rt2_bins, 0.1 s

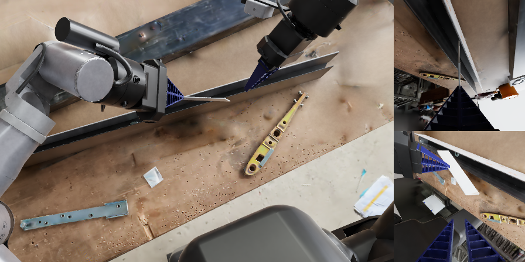R 347 -182 235, -18 68 -71, 18 -68 -71, 21. L 400 -47 163, -10 -50 -86, 90 -42 14, 2. Camera 189 -1 891, 17 -7 -98, -38 -92 0

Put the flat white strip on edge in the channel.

0 128 128 128 128 128 128 205 131 132 125 133 132 141 255
